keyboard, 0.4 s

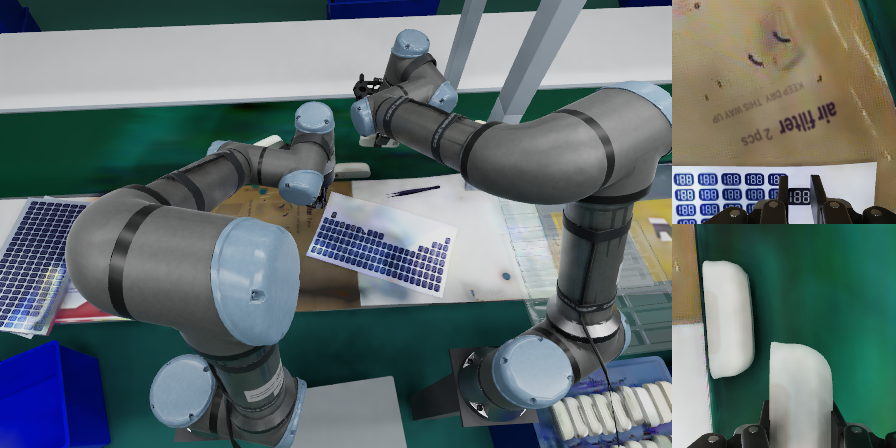R 108 873 735, -15 99 0, 5 1 100, 39. L -49 884 537, 0 100 0, 33 0 94, 18. Camera 949, -1 88 47, 100 1 0

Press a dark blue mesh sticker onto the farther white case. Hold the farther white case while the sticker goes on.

R> w1 x39 L> x18
